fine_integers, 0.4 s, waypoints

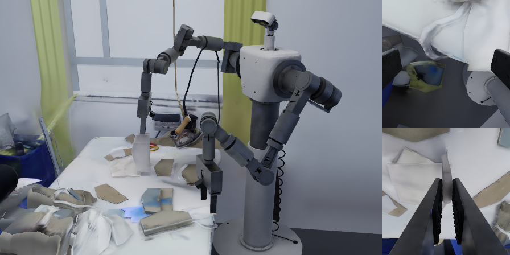R 619 -62 231, 11 0 -99, 35 94 4, 8. L 479 422 87, -1 1 -100, -3 -100 -1, 94. Camera 978 1620 872, -32 -88 -34, -94 34 0
61902,-6219,23144,5407,29841,339,820,47886,42224,8741,-31336,397,118,9359

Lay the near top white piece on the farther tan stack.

57042,1316,22530,5853,29656,942,0,47728,42221,8587,-31335,393,148,9359
